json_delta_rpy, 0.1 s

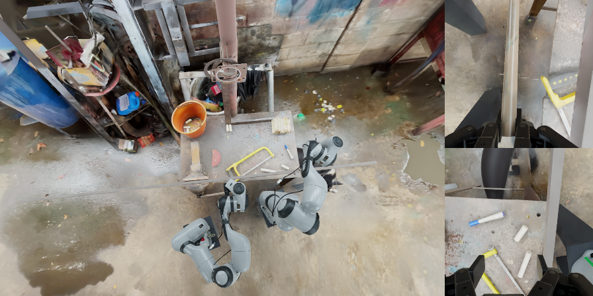R 211 -616 291, 8 19 -98, -97 25 -3, 70. L 167 -82 170, 7 0 -100, 98 -21 7, 18. Camera 4 -6 1889, 29 -5 -96, -34 -94 -6

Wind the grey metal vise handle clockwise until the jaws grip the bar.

{"left": {"grip": 0.65}}
